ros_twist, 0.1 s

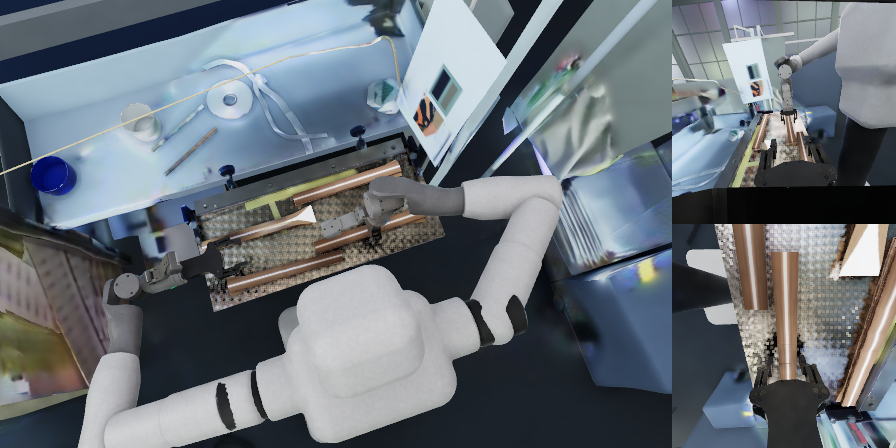R 296 -129 20, 0 6 -100, 100 3 0, 48. L 306 202 165, 2 -100 0, -100 -2 0, 50. Camera 48 52 1229, 23 -8 -97, -30 -95 1

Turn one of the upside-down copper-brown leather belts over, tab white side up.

right_twist: {linear: {x: 0.001, y: -0.002, z: -0.025}, angular: {x: 0.00, y: 0.00, z: 0.00}}
right_gripper: {position: 0.047}
left_twist: {linear: {x: 0.000, y: 0.000, z: 0.000}, angular: {x: 0.00, y: 0.00, z: 0.00}}
left_gripper: {position: 0.050}
